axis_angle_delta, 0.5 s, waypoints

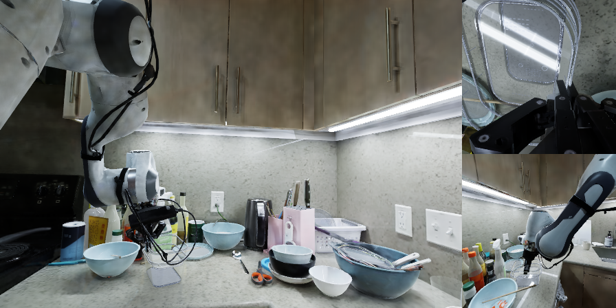R 617 249 111, 31 11 -94, -79 58 -19, 4. Camera -21 -305 388, 93 37 7, 37 -93 3

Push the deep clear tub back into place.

position: -1.1 0.1 1.7; rotation: -0.06 0.93 0.35 1.2; gripper: 0.0
